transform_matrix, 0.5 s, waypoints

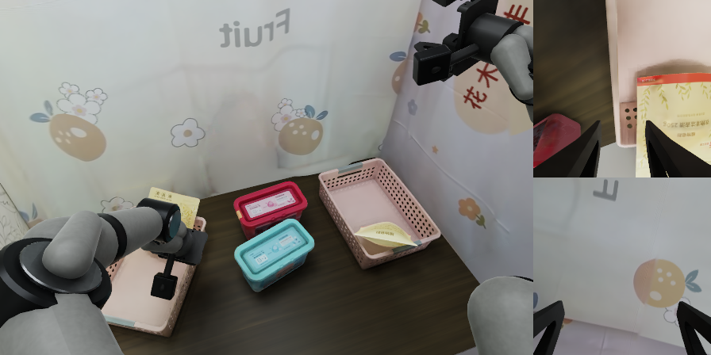R 495 -272 588, 95 27 -13, 6 25 97, 89. L 469 177 130, 32 -4 -95, 45 89 12, 35. Camera 32 109 831, 64 -18 -75, -27 -96 0
right matrix: -0.298 0.061 0.953 0.495 0.928 0.252 0.274 -0.272 -0.223 0.966 -0.132 0.588; gripper: 0.089
left matrix: -0.834 0.449 0.321 0.469 0.463 0.886 -0.036 0.177 -0.300 0.119 -0.946 0.130; gripper: 0.035

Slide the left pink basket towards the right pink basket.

right matrix: -0.299 0.060 0.953 0.495 0.928 0.253 0.275 -0.272 -0.224 0.966 -0.131 0.588; gripper: 0.090
left matrix: -0.835 0.446 0.323 0.476 0.459 0.888 -0.039 0.174 -0.304 0.116 -0.945 0.082; gripper: 0.027
